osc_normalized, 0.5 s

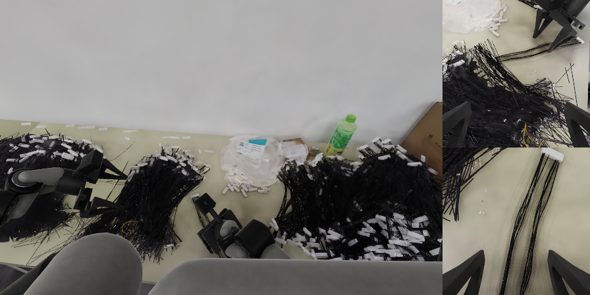R 342 96 45, 41 43 -80, 71 -70 -1, 61. L 372 327 197, 16 -80 -58, -98 -19 0, 90. Base. Camera 66 61 687, 69 1 -72, 1 -100 0

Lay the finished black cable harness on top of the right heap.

[-0.006, -0.011, -0.065, -0.013, 0.013, 0.014, -0.38, 0.000, 0.000, 0.000, 0.000, 0.000, 0.000, -0.99, 0.000, 0.000, 0.000]
